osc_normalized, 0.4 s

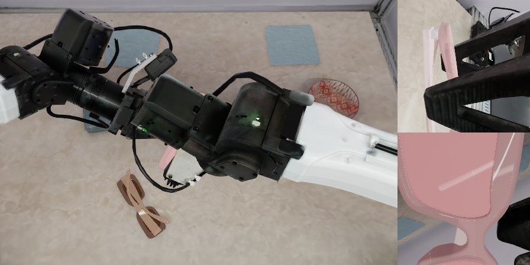R 269 -24 239, 67 10 -73, 29 87 39, 43. L 245 24 232, -28 -87 -41, -68 -11 72, 22. Camera 1 -11 701, 45 -2 -89, -2 -100 1

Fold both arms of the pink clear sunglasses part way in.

[0.000, 0.000, 0.000, 0.000, 0.000, 0.000, 0.20, -0.007, -0.008, -0.002, 0.000, 0.000, 0.000, 0.54]
